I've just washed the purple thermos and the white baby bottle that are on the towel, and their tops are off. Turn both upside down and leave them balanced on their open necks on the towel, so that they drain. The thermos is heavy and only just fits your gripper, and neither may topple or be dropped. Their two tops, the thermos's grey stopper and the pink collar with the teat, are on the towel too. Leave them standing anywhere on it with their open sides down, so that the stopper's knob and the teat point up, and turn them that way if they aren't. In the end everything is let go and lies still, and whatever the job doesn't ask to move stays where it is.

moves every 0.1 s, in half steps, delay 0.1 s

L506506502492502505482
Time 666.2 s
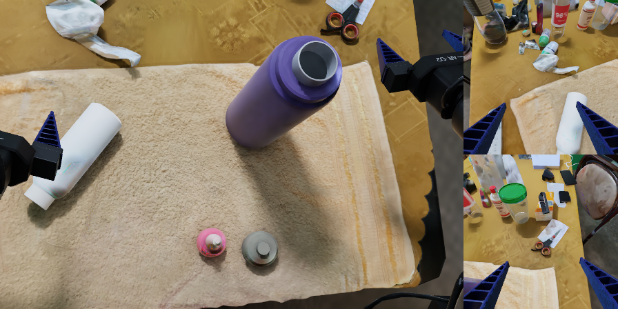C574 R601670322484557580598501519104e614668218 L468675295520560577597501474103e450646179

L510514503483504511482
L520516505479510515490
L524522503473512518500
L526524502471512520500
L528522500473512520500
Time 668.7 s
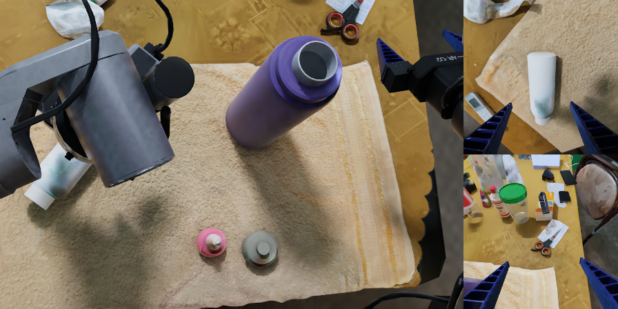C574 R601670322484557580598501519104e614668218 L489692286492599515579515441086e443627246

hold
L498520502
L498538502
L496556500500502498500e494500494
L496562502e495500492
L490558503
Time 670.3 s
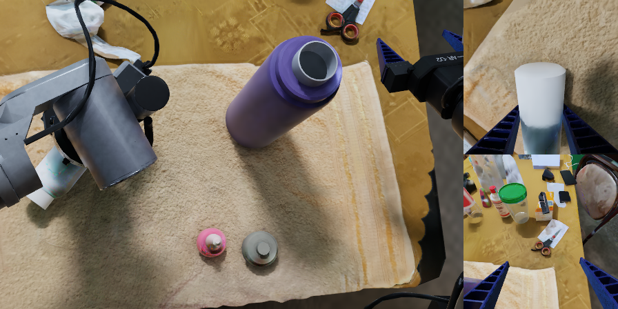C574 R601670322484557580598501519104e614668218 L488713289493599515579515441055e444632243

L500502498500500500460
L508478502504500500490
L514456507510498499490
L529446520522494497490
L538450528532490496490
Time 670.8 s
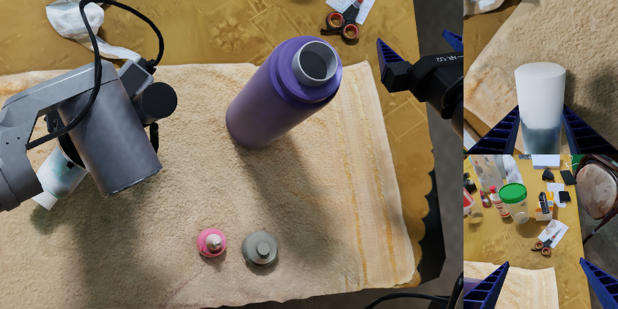C574 R601670322484557580598501519104e614668218 L489709290492598520580518443055e443632243

L545460525534492494490
L541468521532492494490
L537474516533492492490
L535476518533492492490e506514496
L531478514531492492490e508516495
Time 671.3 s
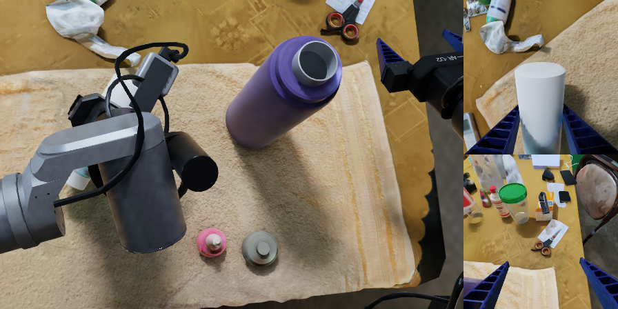C574 R601670322484557580598501519104e614668218 L499699297494587549587529460055e445635242

L531476516533492490490
L525480514533492490490
L521482511531494490490
L517482511531494488490
L515484511531494488490
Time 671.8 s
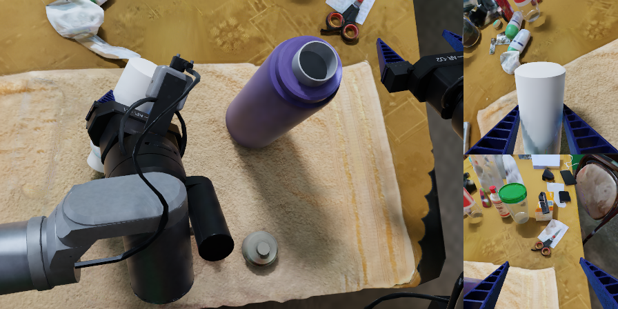C574 R601670322484557580598501519104e614668218 L505693302496568573592531476055e446641237

L511486509531494488490
L507488508531494488490
L502492506531496488490
L498492508531496486490
L492494507529498486490
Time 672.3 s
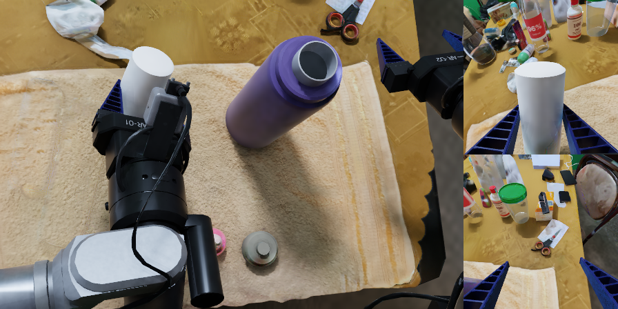C574 R601670322484557580598501519104e614668218 L507688306499540592597523491055e446647227

L488494507529498488490e495510454
L480496505531498488490e495508454
L476498505531498484490
L470500504529500486490
L470502502525502488490
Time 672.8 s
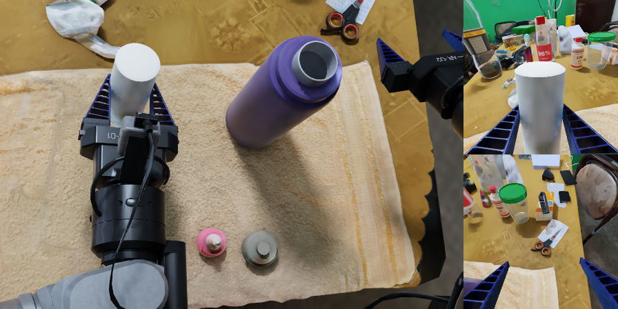C574 R601670322484557580598501519104e614668218 L503685307502512599600509497055e445648219

L478504501516502493490
L484508501510500497490
L486506501510500497490
L488508501508502497490
L488506501508502497490
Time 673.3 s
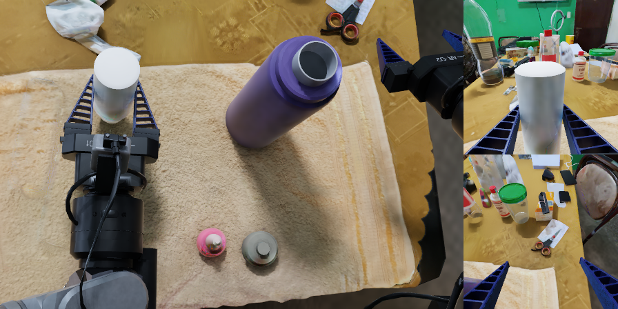C574 R601670322484557580598501519104e614668218 L499686307504500600600503496055e445649216

L490504501508500498490
L490506501506500498490
L492504500506500496490
L492502502506500498490
L496502502
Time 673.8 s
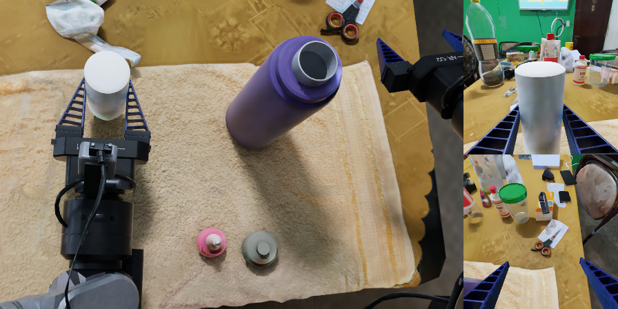C574 R601670322484557580598501519104e614668218 L497688307505495600600501495055e446649216

hold
hold
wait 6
L500502500
L500506500502500498490
L500508500
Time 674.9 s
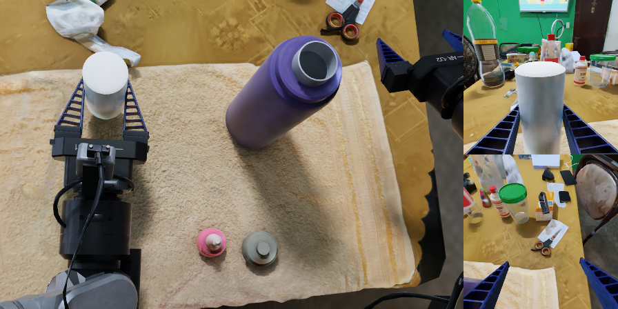C574 R601670322484557580598501519104e614668218 L496688308505493600600500495055e446650216

L500510500
L500508500
L500508498
L500508498
L500510500
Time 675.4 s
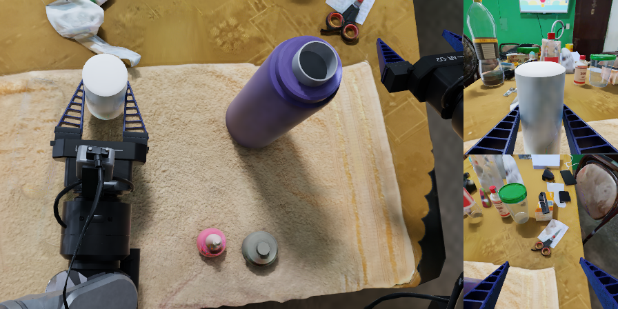C574 R601670322484557580598501519104e614668218 L496690308505492600600500495055e447651216

L500512500
L500500500500500500490
hold
hold
hold
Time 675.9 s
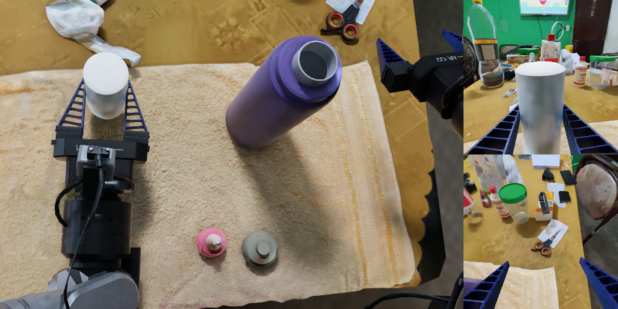C574 R601670322484557580598501519104e614668218 L496689308504491600600500495055e448651216

hold
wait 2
L500502500500500500531
L500502500500500500531
L500502500500500500525
L500500500500500500506
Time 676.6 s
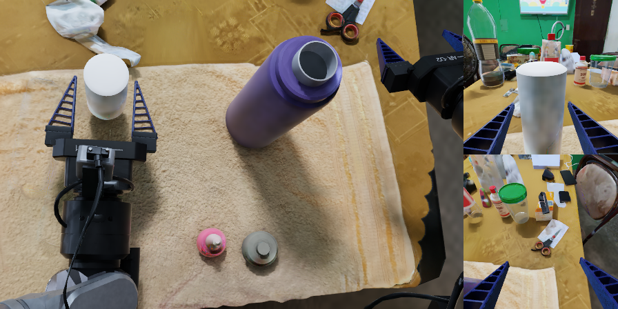C574 R601670322484557580598501519104e614668218 L496690308504492600600500496082e447651216

hold
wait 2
L500502474
L497504446
L502508430498502500500
L506504430500506500500
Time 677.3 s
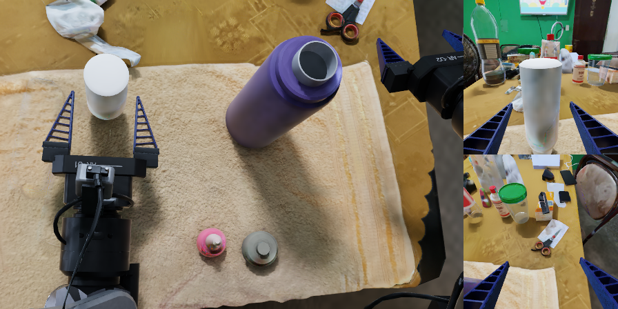C574 R601670322484557580598501519104e614668218 L496690301505491600600500495084e447651213

L508504430500506500500
L528498444496514502518
L551490455496524502518
L544486471498522502510
L548488475498524502500
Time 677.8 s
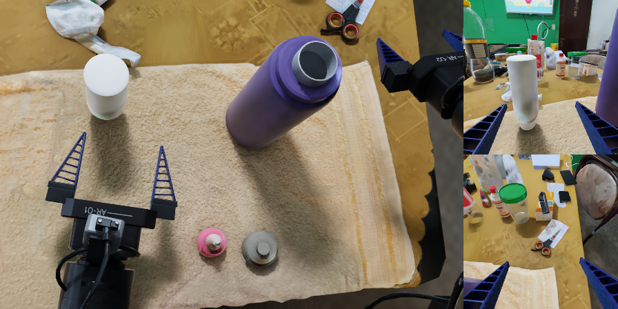C574 R601670322484557580598501519104e614668218 L503690286518493598598501482101e444648208

L561484478498528502500
L547488483498520502500
L549486489498522502500
L565484492496528502500
L550484497498522500500
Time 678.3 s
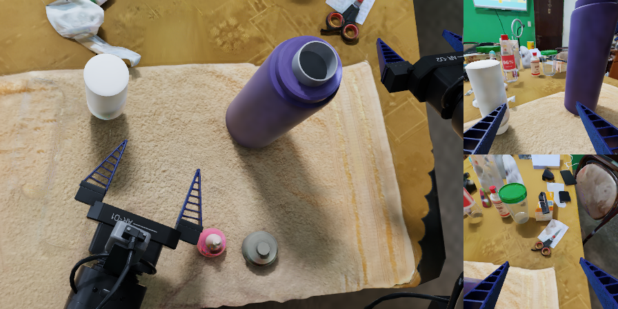C574 R601670322484557580598501519104e614668218 L517687281539497592592502461102e441644211

L548486503498520500500
L554488505498524502500e497492518
L552486507498522500500e499494518
L539488510500516500500
L533488512500512500500
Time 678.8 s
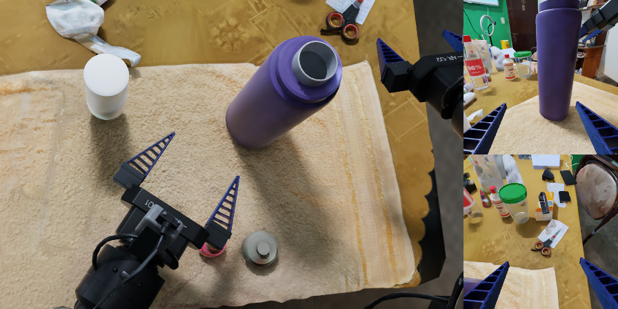C574 R601670322484557580598501519104e614668218 L532684282558499582582501442102e439642216

L525490512500510500500
L521492511500508500500
L515494511500506500500
L514494507
L510494507500504500500
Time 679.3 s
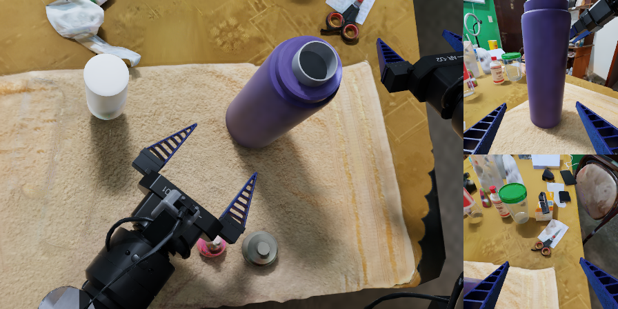C574 R601670322484557580598501519104e614668218 L537683283563500578578501437102e440641220

L510494505
L508494506500504500500
L510496507
L510494507502504498500
L506496504
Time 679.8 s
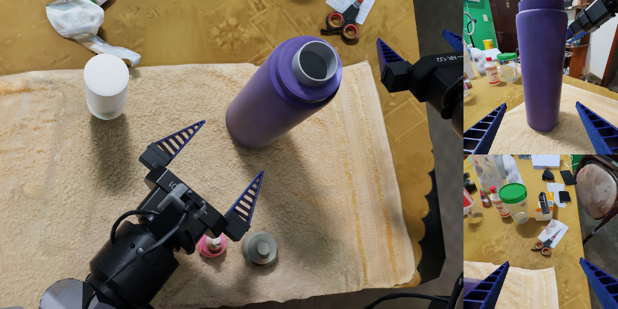C574 R601670322484557580598501519104e614668218 L539683284565501576576500435102e440641222

L502498504
hold
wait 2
L513496513
L524496526
L534492540
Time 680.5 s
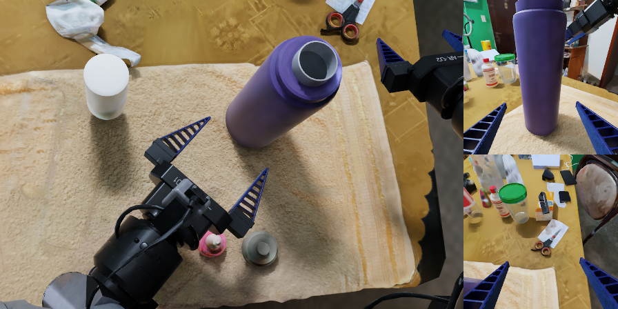C574 R601670322484557580598501519104e614668218 L542682287566500575575500434102e442643224

L539492547
L541492549
L539494549
L535496546
L533496544
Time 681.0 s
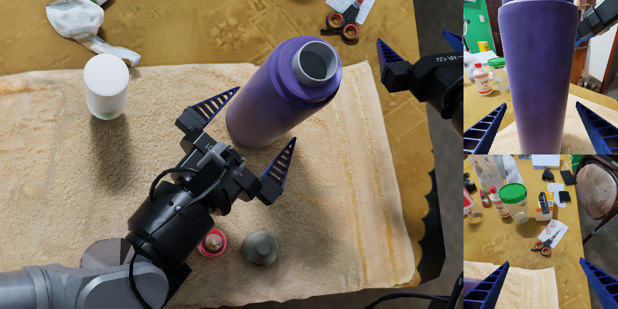C574 R601670322484557580598501519104e614668218 L552682297566500575575500434102e448647229

L528498536
L522498531
L515500523
L509498517
L503498510500498502460
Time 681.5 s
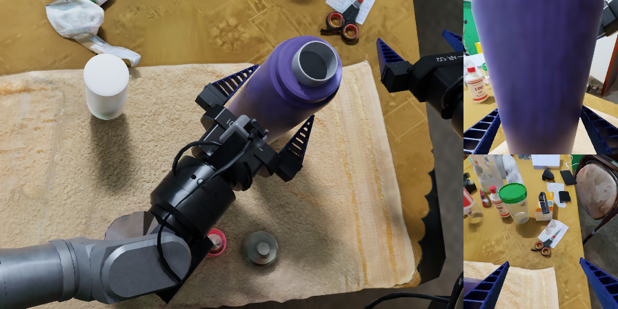C574 R601670322484557580598501519104e614668218 L558681304566500575575500434102e453650234

L502498506500498502460
L502496502500500500460
L500496502500500498460
L500496502500500498460
L494488500
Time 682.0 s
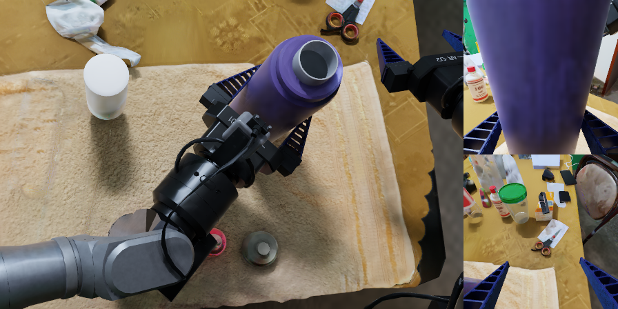C574 R601670322484557580598501519104e614668218 L558682305566501575575500434093e454650235

L488478499
L480464501506498504490
L478452501511500509490
L482456501519500517490
L486462501526500526490e484486497
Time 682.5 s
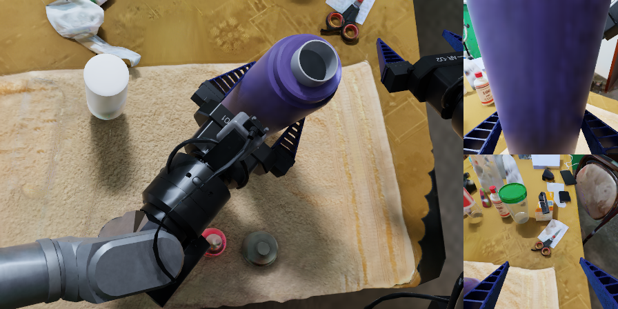C574 R601670322484557580598501519104e614668218 L554676304566502575575512435093e449646234

L494474500534500532490e494494498
L496486502538500540490
L500492502547500551490
L502492502554500559490
L502494502558500564490
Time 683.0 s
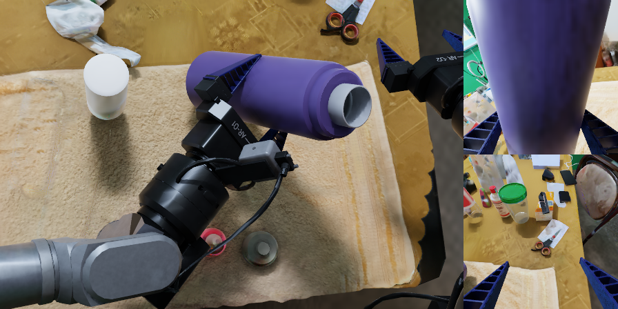C574 R601670322484557580598501519104e614668218 L552673304566501576560560447093e448645235

L502492500558502562490
L502492502556502562490
L502494502556500562490e506504500
L502492502558500562490e506506498
L500494502558500562490
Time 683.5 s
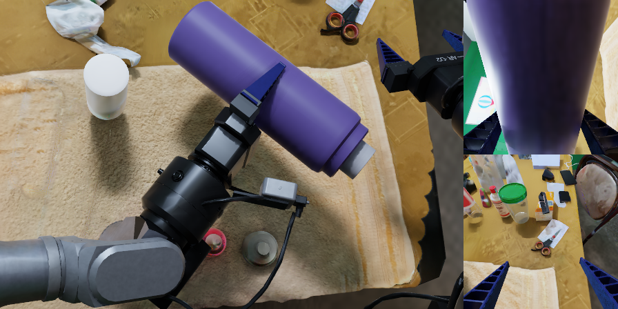C574 R601670322484557580598501519104e614668218 L553673304566501575508599491093e450644238

L500494502556500562490
L502492502556500564490
L502490502558500562490
L502492502558500562490
L502494502558500564490
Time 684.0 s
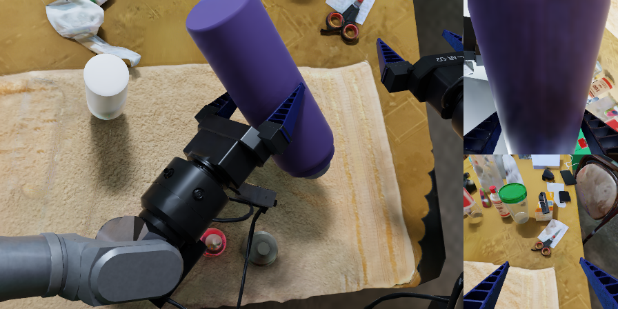C574 R601670322484557580598501519104e614668218 L553673304566501576451577541093e450644240

L502492502558502562490
L500492502551502553490
L498494504543500547490e496498498
L498496502534500536490e496500496
L496500504526498528490
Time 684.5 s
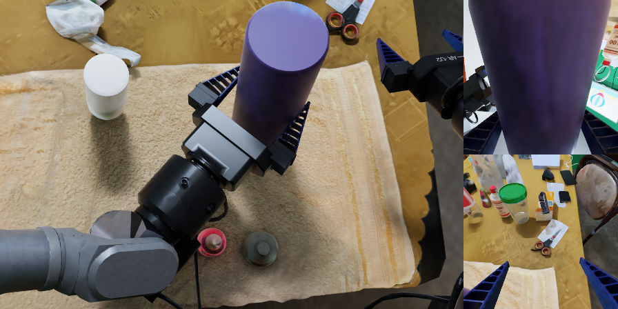C574 R601670322484557580598501519104e614668218 L553673304566501575426518565093e451643241

L498498504517498517490
L500498502509500509490
L502500502510500507490
L502498502508500504490
L502494502
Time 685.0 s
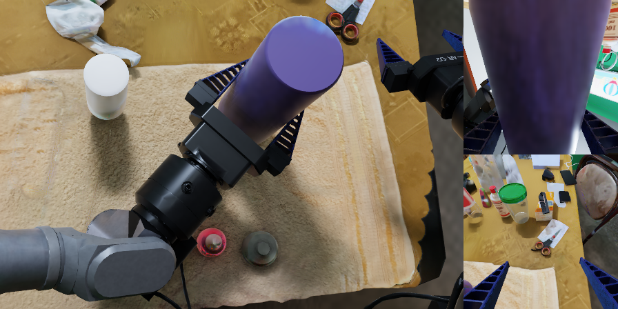C574 R601670322484557580598501519104e614668218 L553675304566502575425500566093e451643241

L500492502
L500492502
L500492502
L500492502
L500494502
hold
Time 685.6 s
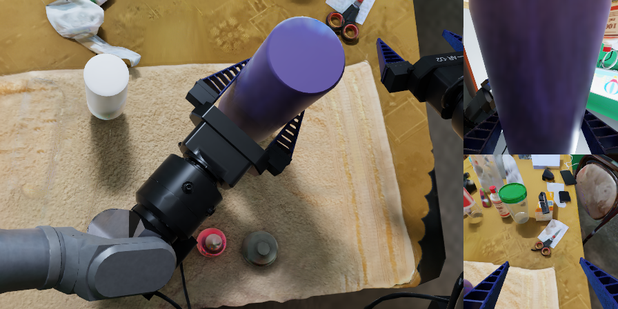C574 R601670322484557580598501519104e614668218 L553675304566501575425499566093e451643241

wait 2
L500502500502500498490
L500506500502500496490
L500514498502500496490
L500516498502500496490
L500514498
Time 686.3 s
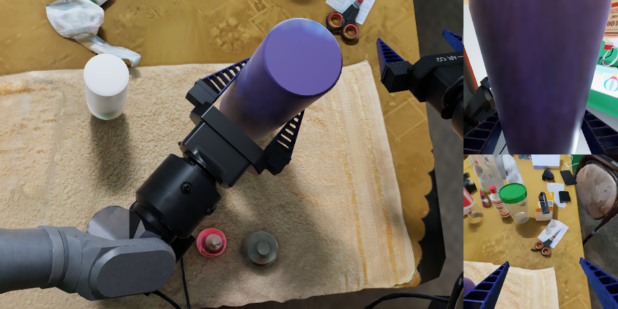C574 R601670322484557580598501519104e614668218 L553675304566497575425500566093e452644241

L500512498
L500512498
L500512498
L500512498
L500510498
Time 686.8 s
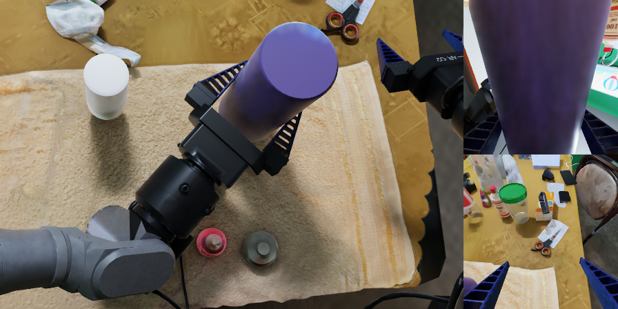C574 R601670322484557580598501519104e614668218 L553678304566496575425500566093e453646241

L500510498
L500514498
L498512496
L500500500500500500490
hold
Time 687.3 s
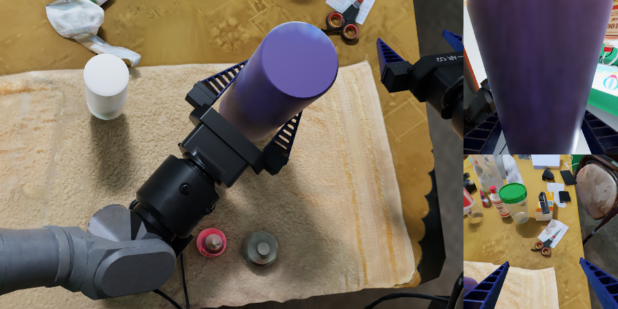C574 R601670322484557580598501519104e614668218 L553678305566495575425500566093e454646241

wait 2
L500502500500500500514
L500502500500500500511
L500502500500500500509
L500506498
L500506498
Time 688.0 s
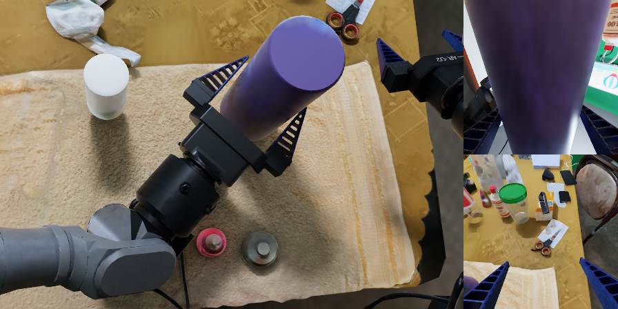C574 R601670322484557580598501519104e614668218 L553677305566494575425500566102e454646241

L498506498
L498506500
L491504489
L481502477
L466504460
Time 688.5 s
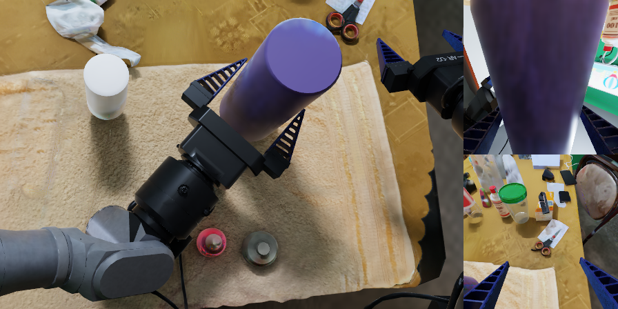C574 R601670322484557580598501519104e614668218 L552677303566495575425500566102e453646241

L457504449
L470506466
L476498472
L474490468
L472496466
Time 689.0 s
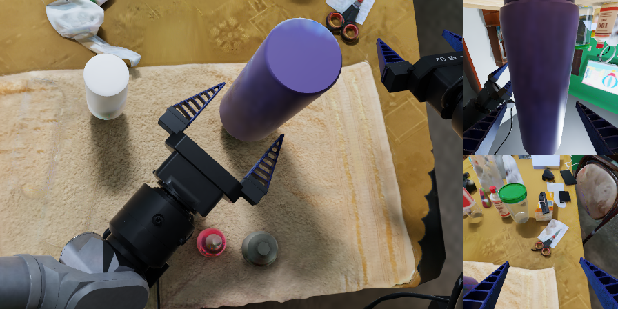C574 R601670322484557580598501519104e614668218 L544677294566495575425500566102e447643236

L478496475
L477480477
L478464473
L487472481
L496492494
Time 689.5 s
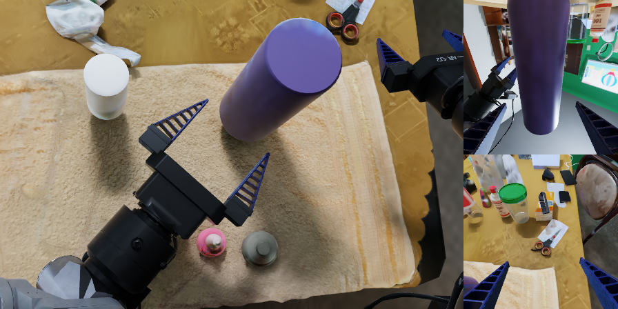C574 R601670322484557580598501519104e614668218 L538673288565495575425500566102e442639232

hold
hold
hold
hold
hold
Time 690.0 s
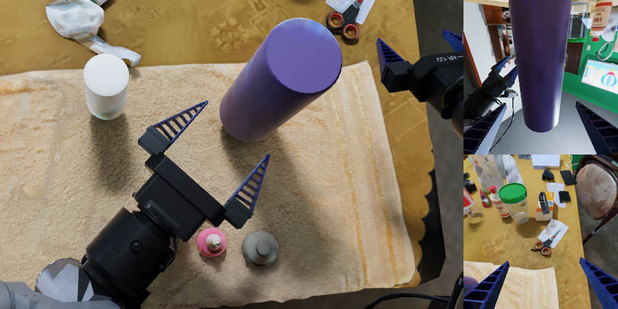C574 R601670322484557580598501519104e614668218 L538672287566495575425500566102e441638232

hold
hold
hold
hold
hold
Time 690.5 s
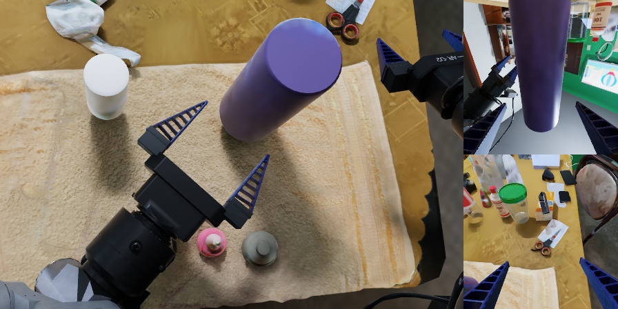C574 R601670322484557580598501519104e614668218 L538672287566495575425500566102e441638232

hold
hold
hold
hold
hold
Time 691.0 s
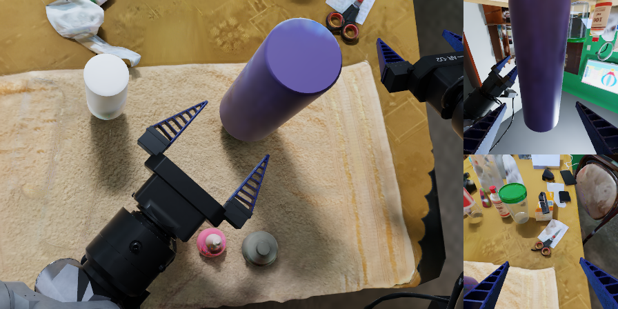C574 R601670322484557580598501519104e614668218 L538672287566495575425500566102e441638232

done
